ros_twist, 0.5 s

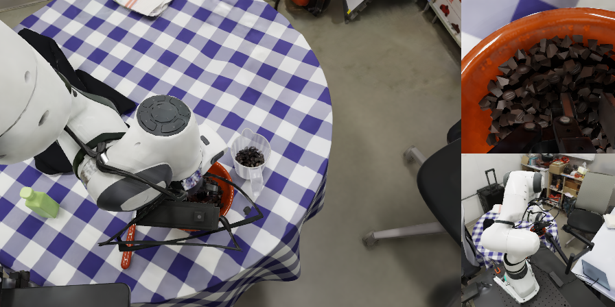R 359 -410 35, 0 1 -100, 14 99 1, 24. Camera 81 -487 822, 44 -2 -90, -6 -100 0

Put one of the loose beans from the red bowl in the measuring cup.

twist: {linear: {x: 0.000, y: -0.001, z: -0.015}, angular: {x: 0.00, y: 0.00, z: 0.00}}
gripper: {position: 0.024}
